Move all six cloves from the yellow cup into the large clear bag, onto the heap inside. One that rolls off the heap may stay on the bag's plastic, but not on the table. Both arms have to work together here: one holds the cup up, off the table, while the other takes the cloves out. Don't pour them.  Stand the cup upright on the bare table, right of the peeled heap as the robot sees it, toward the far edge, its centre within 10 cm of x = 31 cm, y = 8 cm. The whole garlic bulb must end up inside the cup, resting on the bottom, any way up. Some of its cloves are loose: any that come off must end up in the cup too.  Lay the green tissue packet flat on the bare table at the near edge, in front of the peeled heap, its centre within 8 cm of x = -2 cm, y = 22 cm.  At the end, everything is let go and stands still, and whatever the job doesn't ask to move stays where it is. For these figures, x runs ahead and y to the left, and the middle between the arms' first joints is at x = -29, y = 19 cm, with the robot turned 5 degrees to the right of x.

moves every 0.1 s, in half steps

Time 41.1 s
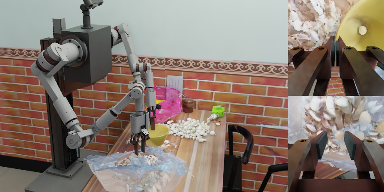C521 R500708608500600500424500435032e438686604 L517701655506593464516463408002e508672758

R500446500
R516422513496498500500
R528408530494498500500
R552436560487494499506
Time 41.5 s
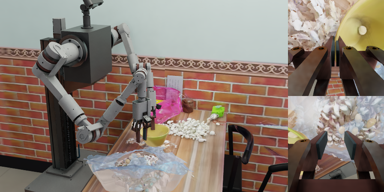C521 R502694610499600498424498435033e448680604 L517701655506593464516463408002e508672758

R574468584478490499506
R576490596482488503500
R577502597485490501500
R558530575488494502500
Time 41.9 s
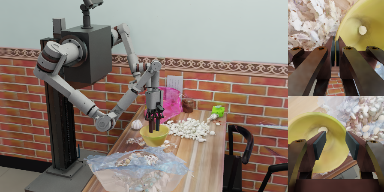C521 R519692630499599483429487431038e463673618 L517701655506593464516463408002e508672758

R541552553492494501500
R520554525
R501550502e476526515
R497528499e483516513
